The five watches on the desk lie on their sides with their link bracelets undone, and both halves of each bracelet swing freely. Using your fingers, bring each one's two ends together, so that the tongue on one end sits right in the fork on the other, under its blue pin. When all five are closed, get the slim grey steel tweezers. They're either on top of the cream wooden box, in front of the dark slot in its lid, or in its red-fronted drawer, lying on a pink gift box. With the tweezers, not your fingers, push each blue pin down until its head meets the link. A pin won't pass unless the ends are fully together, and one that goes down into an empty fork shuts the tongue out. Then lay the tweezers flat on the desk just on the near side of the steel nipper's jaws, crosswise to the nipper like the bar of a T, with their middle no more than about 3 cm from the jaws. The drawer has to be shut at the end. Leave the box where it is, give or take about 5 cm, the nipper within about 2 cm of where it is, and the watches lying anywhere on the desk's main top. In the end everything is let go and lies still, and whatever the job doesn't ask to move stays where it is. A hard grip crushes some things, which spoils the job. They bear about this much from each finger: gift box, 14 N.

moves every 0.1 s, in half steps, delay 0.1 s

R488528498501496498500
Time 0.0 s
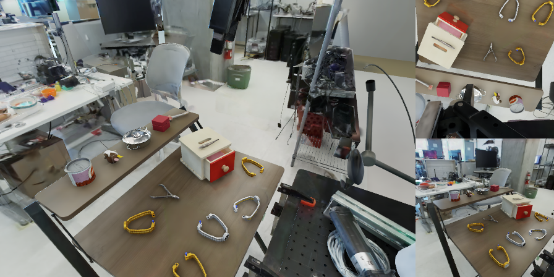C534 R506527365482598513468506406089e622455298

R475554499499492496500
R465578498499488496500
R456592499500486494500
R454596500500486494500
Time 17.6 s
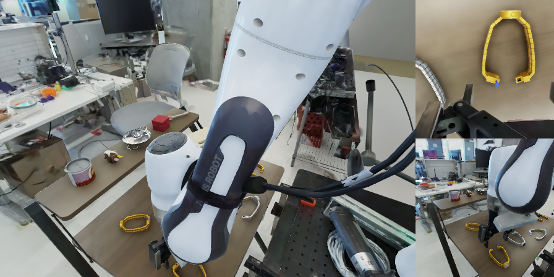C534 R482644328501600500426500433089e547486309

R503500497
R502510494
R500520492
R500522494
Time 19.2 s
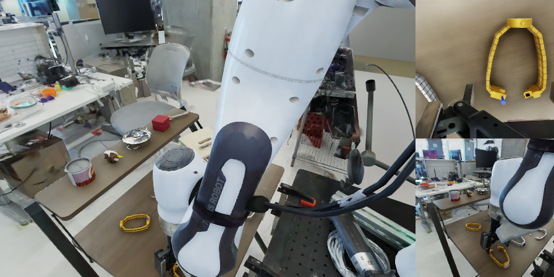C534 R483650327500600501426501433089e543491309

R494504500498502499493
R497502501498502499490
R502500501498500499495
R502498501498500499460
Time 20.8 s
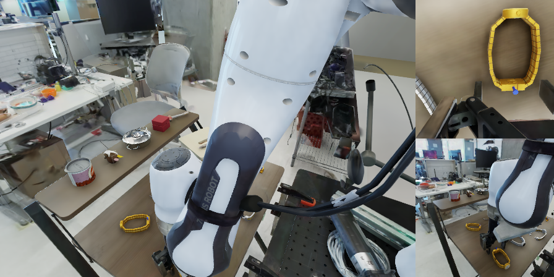C534 R482651327500600500426500433070e543492310

R502496501
R502496501
hold
hold
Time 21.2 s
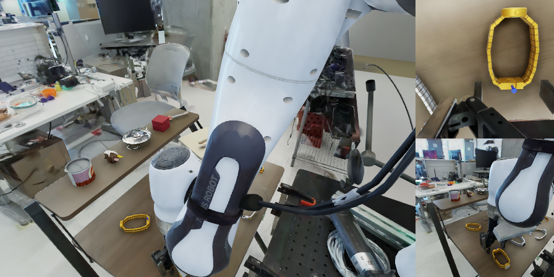C534 R482650327500600499426500433071e543491310

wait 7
R506496500501500498500
R513492500501500496500
R513464504501500496518
R512436508501500498518
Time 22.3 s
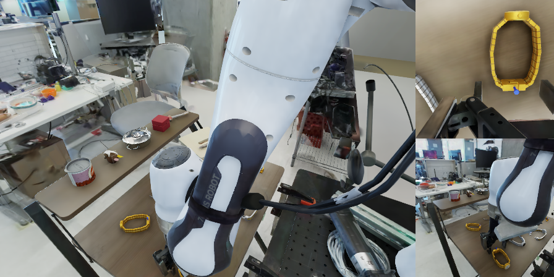C534 R483650327501600500426501433072e544490310

R518430531500498500516
R527432554500494500506
R538444573500492500500
R532466558500494500500
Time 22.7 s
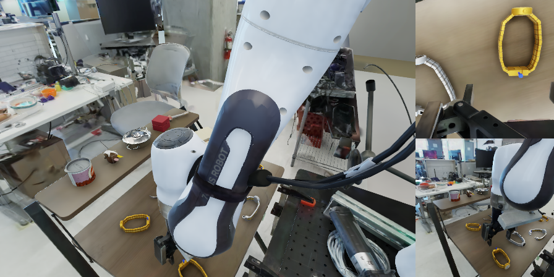C534 R485641331501600500427501432089e548484310

R534480565500492500500
R533490569500490500500
R534496580500490500500
R533500583499490502500
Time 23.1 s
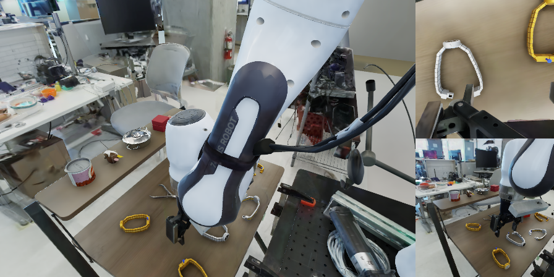C534 R491637341501600500429501430089e553480315

R526502577499490502500
R520504563501492503500
R508504540501492504500
R502512526501494504500
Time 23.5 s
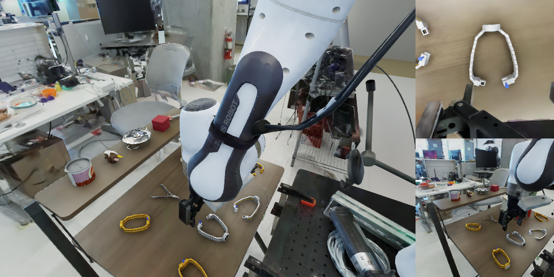C534 R496638353502600500431501428089e554480321

R499518518501494504500
R495522517501494504500
R492526519501494504500
R490528518503496505500
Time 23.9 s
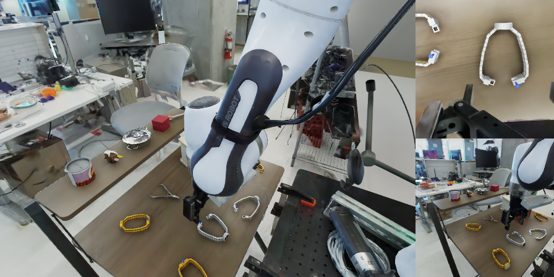C534 R498638356502600499433501426089e555480323

R489532515503496505500
R486536512503496505500
R482538509503496505500
R481534509503498505500
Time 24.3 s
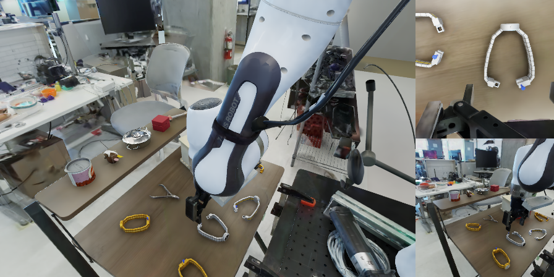C534 R500640356503600499433501426089e555481324

R478528510503498505500
R477524512502498507500
R475520513502498507500
R475520513502498507500
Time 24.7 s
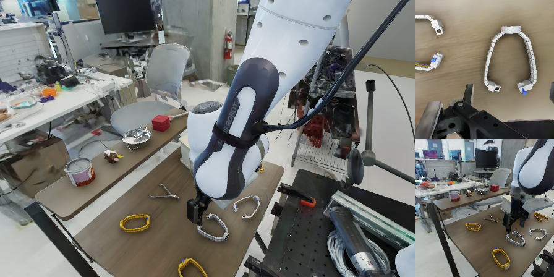C534 R500641356503600498433501425089e554482324

R477520512503498505500
R480518511
R487514507
R491508503
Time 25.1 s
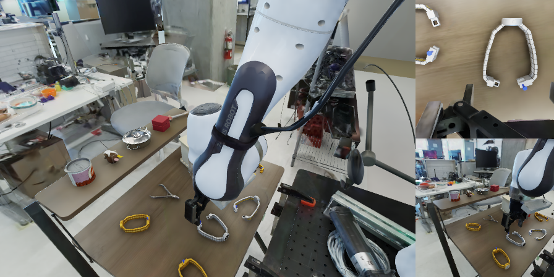C534 R498643357501600499434500425089e553484326

R496502501
hold
R501496498
R503496497
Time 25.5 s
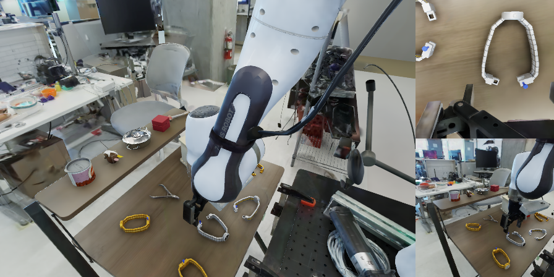C534 R497644358500600500435500424089e552485327

R503496497
R503496497
R503496497
R503496497
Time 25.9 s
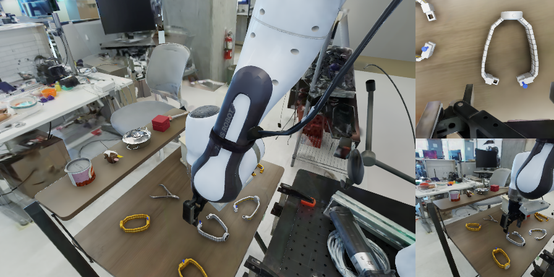C534 R497644358500600500434500425089e552485327

R503496497
R503496497
R503508497
R504518495
R504520495
R503526497
R503530499
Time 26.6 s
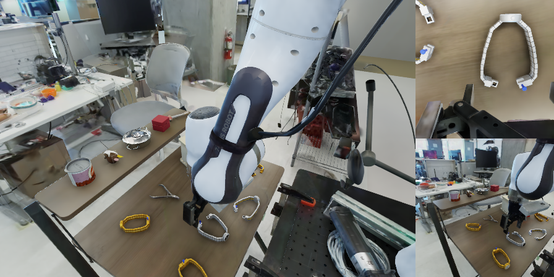C534 R497645357501600499434500425089e552486327

R500532500
R497530501
R497530503
R494524505
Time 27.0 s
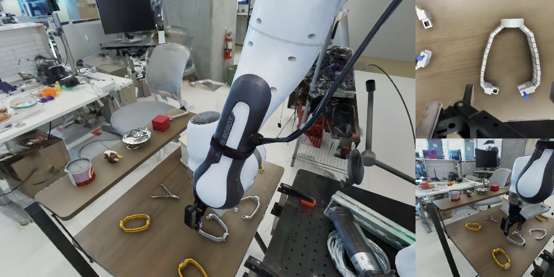C534 R498648356501600499434500425089e551487327

R492522506
R491518508
R489516507
R491514508
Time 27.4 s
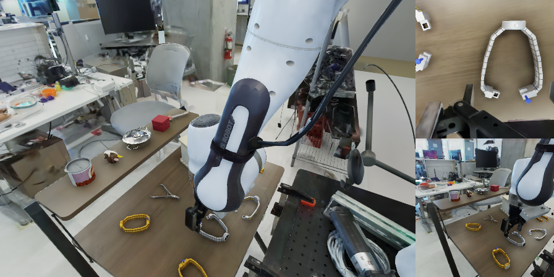C534 R498649356501600499434500425089e550488327

R492514506
R492514506501502503493
R492514506501502503493
R494512505499502502490
R494508505
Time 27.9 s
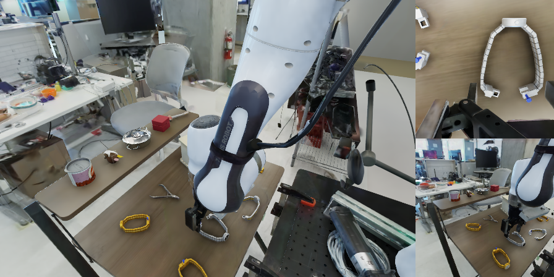C534 R497650357500600500434500425082e549489328

R497504503500502500460
R497500501500500500460
R500498500500500500460
R501496498500500500470
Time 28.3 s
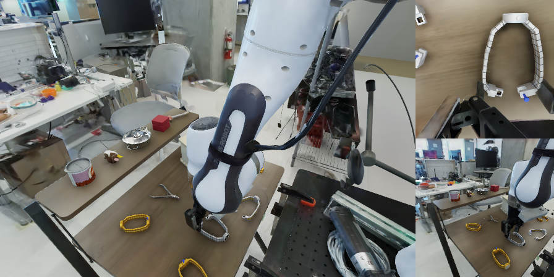C534 R497651357500600500434500425056e549490328

R501496498500500500479
R503496499500500500489
R503496499500500500527
R503496497500500500527
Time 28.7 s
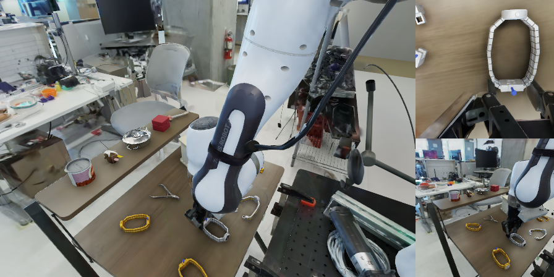C534 R497651357500600500433500425044e549490328

R503496497500498500526
R503496497500498500517
R503496497500498500507
R503496499
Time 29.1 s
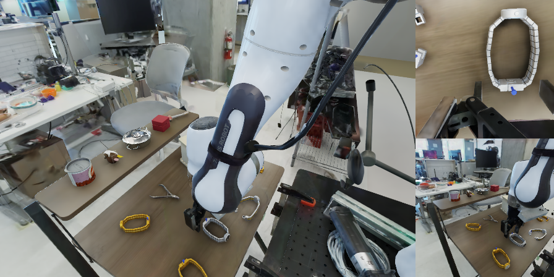C534 R497651357500600500433500426071e549490328

R503496499
R503496499
R503496499
R504496499
R502496501
R502496501
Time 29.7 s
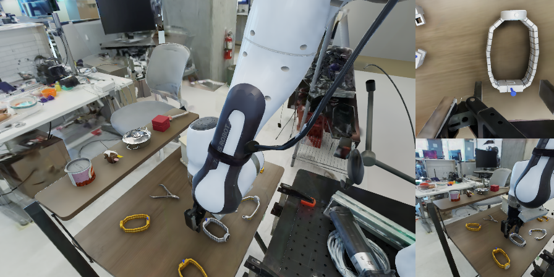C534 R497651357500600500434500425070e549490328

R502496501
hold
hold
hold
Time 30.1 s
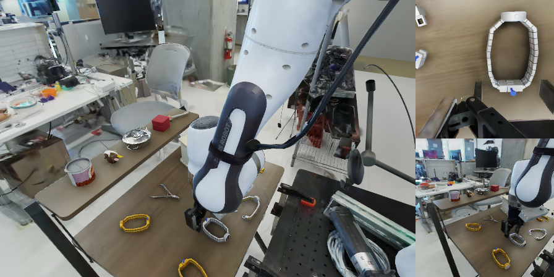C534 R497650357500600500434500425070e549489328

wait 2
R504498499499500497500
R512494495497500495500
R515468500497500495519
R517442505497502495519
R533434527497504495516
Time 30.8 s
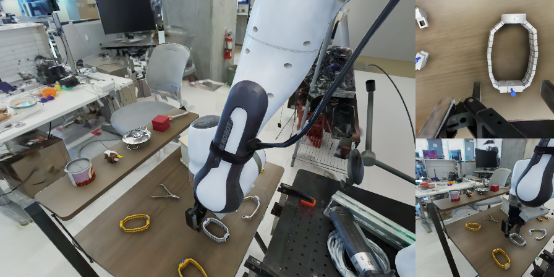C534 R498648357500600500434500425083e551487328

R551434545497508495507
R563444555497508495500
R571462562497510495500
R574474567497510495500
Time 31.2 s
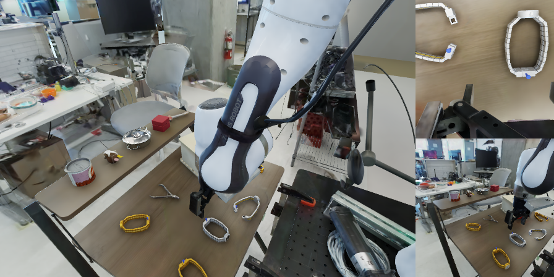C534 R504640365500600501431500428089e556482329

R574484567497510495500
R571488568495510496500
R569490569497510497500
R566492571496512499500
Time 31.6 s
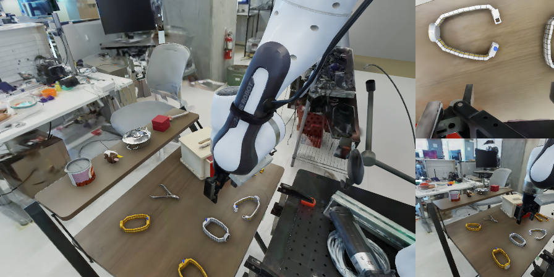C534 R513638374500600501427501431089e561479332

R566492571496512499500
R564492572496510499500
R562494571496510499500
R562494571496510499500
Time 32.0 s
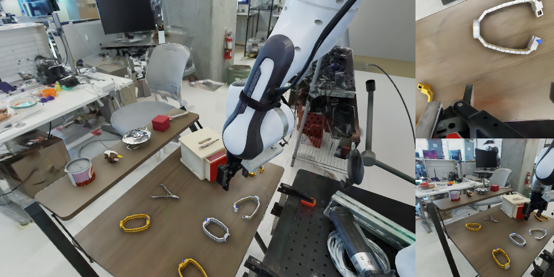C534 R523638385500600501423501436089e565479338

R562496571496510499500
R561498573496510499500
R559498575496510499500
R557500578496510499500
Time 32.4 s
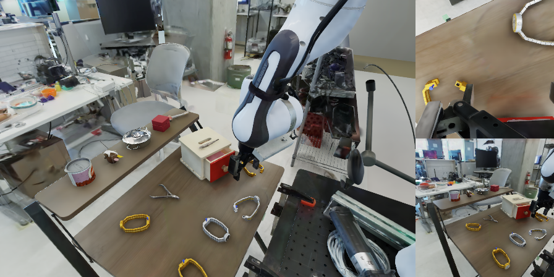C534 R534637397500600501420501440089e570479343

R548502569496510499500
R543508564496508499500
R535514555494508498500
R529518549494506498500
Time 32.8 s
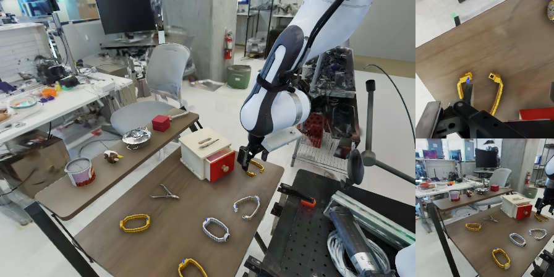C534 R542636406499600502417501444089e574479347

R519520539494504498500
R513528533494504498500
R508532528494504498500
R506534523494504498500
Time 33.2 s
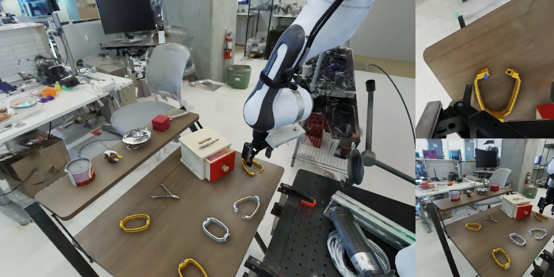C534 R545637410499600502416501446089e575480349

R506534523
R502532521
R499532518
R497534516
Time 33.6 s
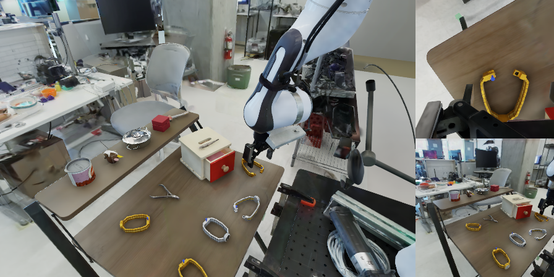C534 R547639411500600502415501447089e575481351

R494534513
R492530512
R492524512
R491520514
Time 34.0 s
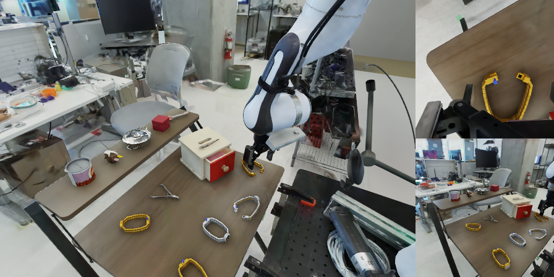C534 R547641411501600501415501447089e574483352

R491518514
R491516514
R492516512
R495516511
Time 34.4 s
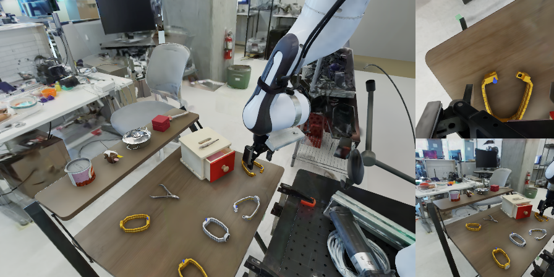C534 R547642412500600501415501447089e574484353

R498514508
R499508502
hold
R499496496
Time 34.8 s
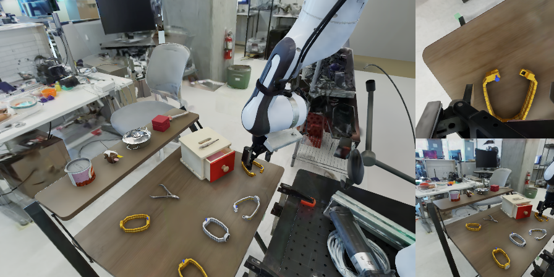C534 R546644414500600500415500448089e574486355

R499494496
R501494496
R501494496
R501494496
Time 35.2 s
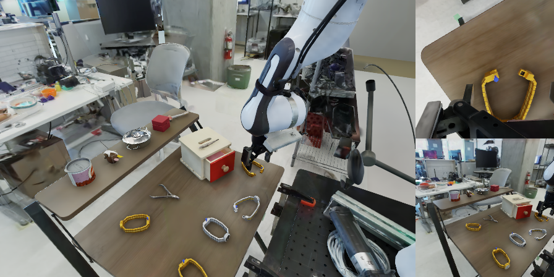C534 R546644413500600500415500447089e574486355

R501494498
R501494498
R501494498
R501494498
R501494498
R503496497
R503498497
R504512495
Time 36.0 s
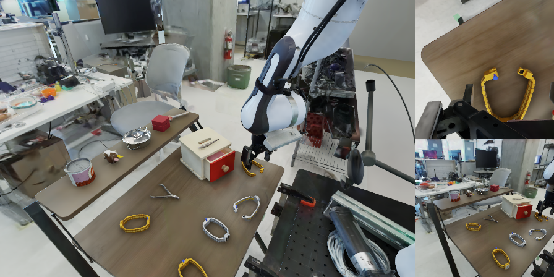C534 R546644414500600500415500447089e574486354

R504522495
R501524496
R500530500
R497534503
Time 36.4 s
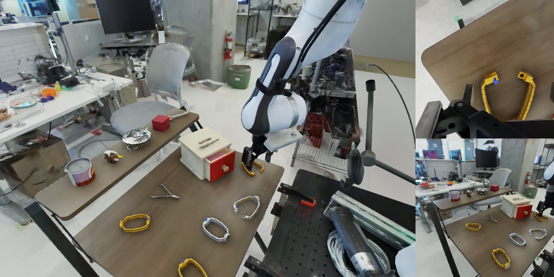C534 R546645412500600499415500447089e574486355

R496536505
R496536507
R495536511
R493534515
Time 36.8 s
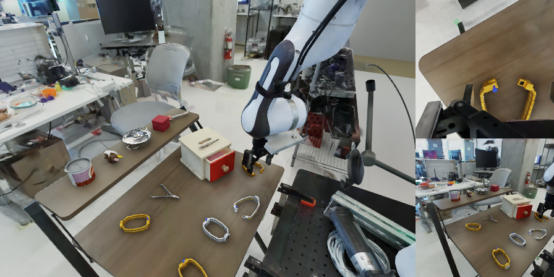C534 R547647411501600497415500447089e573487355

R492530519505502504500
R492528520505502504500
R492526520505502504500
R492524520505502504500
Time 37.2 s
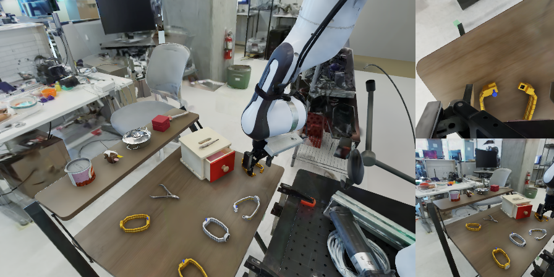C534 R547648410501600497415500447089e573488356

R492522520505502504500
R492522519505500504493
R493520515506500502493
R496516511504500501490
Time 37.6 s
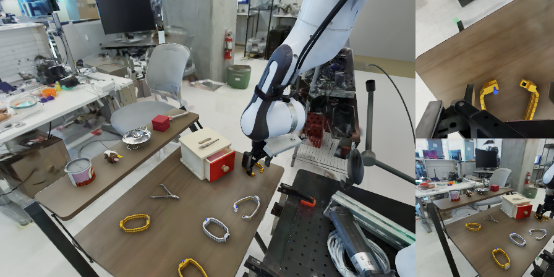C534 R546649412500600498415500447085e573489357

R496508505502500501495
R497500503500500500460
R497494501500500500460
R500492500500500500461
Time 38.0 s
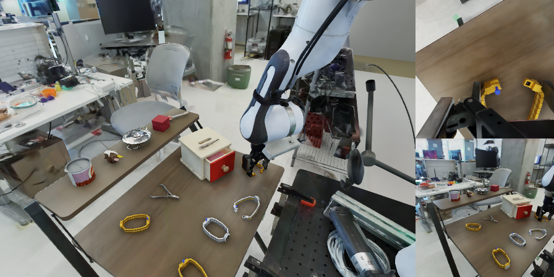C534 R546651413500600500415500448064e572491358

R503494497500500500472
R504494495500500500481
R504494495500500500491
R504494495500500500527
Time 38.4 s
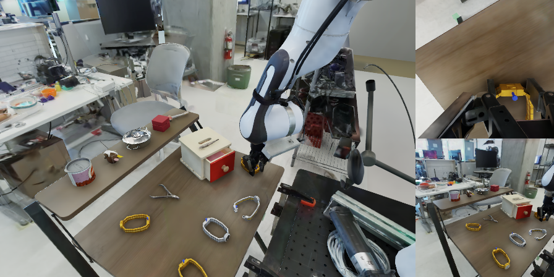C534 R546651414500600500415500448043e572491358

R504494495500500500528
R504494495500500500527
R504492495500500500517
R503492497500500500508
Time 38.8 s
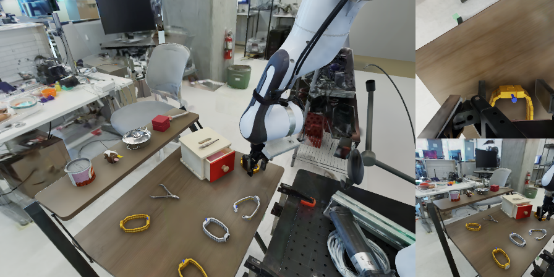C534 R546651413500600500415500448071e572491358

R501494496
R501496498
hold
hold
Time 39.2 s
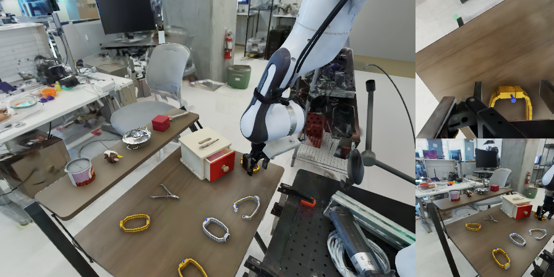C534 R546650413500600500415500448071e572490357

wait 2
R504498495499500497500
R507494490495500496500
R504468487495502496518
R501442484497504497518
R493432469497520497516
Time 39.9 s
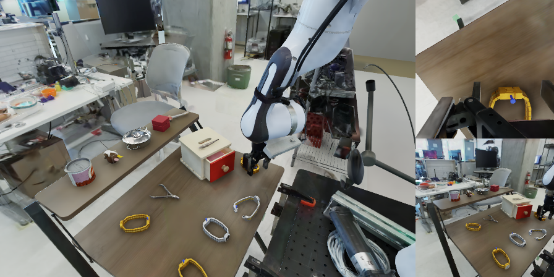C534 R546648412500600500415500448083e573488356

R489432455497536497506
R482446438495548496500
R478460428495554496500
R477474426495556494500
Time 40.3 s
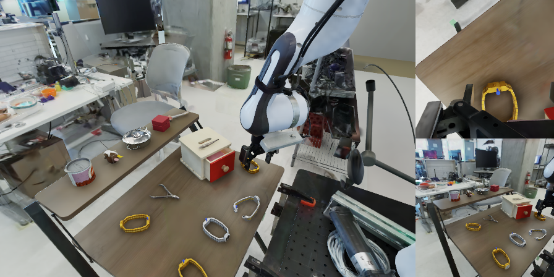C534 R544641408499600500408499461089e572482350

R476482428497558495500
R475486432497558495500
R474488434499560497500
R475490438501560498500
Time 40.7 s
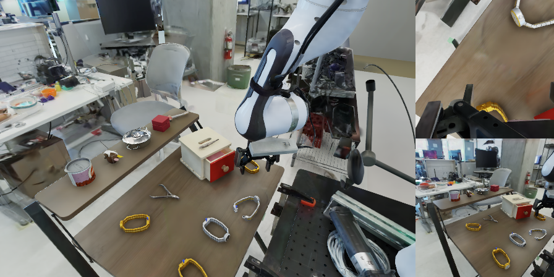C534 R539639397500600499401500487089e569479342

R475490440501560498500
R474490442503558497500
R473490444503558497500
R471492445503560499500
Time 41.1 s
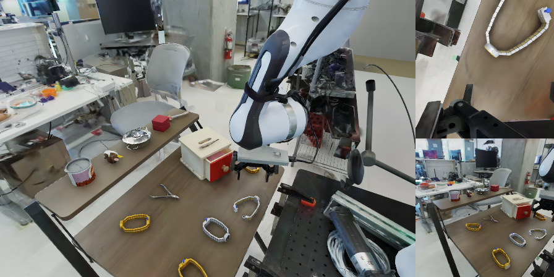C534 R535638385500600498402501518089e565477335

R471492445504560499500
R471494445504560499500
R471496445504558499500
R470498447503556499500
